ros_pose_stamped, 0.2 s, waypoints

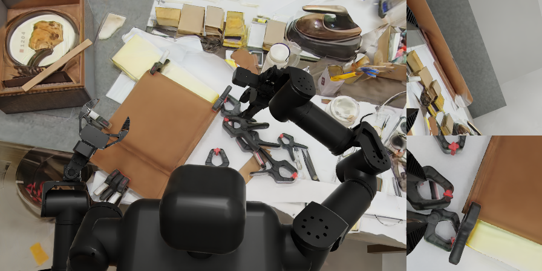R 472 -129 118, 0 39 -92, 99 -12 -5, 56. L 401 269 263, 89 -45 9, -38 -84 -38, 94. Camera -37 5 1167, 36 0 -93, 4 -100 1
right_pose: {position: {x: 0.4718, y: -0.1287, z: 0.1181}, orientation: {x: -0.736, y: -0.647, z: -0.130, w: 0.150}}
right_gripper: {position: 0.0556}
left_pose: {position: {x: 0.4009, y: 0.2694, z: 0.2626}, orientation: {x: 0.613, y: -0.281, z: 0.738, w: 0.025}}
left_gripper: {position: 0.0944}

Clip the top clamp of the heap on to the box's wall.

right_pose: {position: {x: 0.4718, y: -0.1367, z: 0.1135}, orientation: {x: -0.734, y: -0.653, z: -0.129, w: 0.135}}
right_gripper: {position: 0.0567}
left_pose: {position: {x: 0.4009, y: 0.2694, z: 0.2624}, orientation: {x: 0.613, y: -0.281, z: 0.738, w: 0.025}}
